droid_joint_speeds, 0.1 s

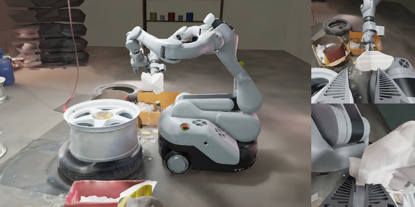R joints 41 -65 -125 -78 -1 68 21, 392 -133 472, -13 77 -62, 49 60 64, 29. L joints -30 62 70 -114 -56 49 -57, 451 8 639, -5 -69 -72, -99 -4 11, 80. Camera 109 1775 1073, 14 -93 -34, -99 -15 0

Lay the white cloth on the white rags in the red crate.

[-0.07, 0.03, 0.16, 0.05, -0.27, 0.10, -0.15, 0.80, 0.00, 0.00, -0.01, 0.00, -0.08, 0.08, 0.00, 0.33]
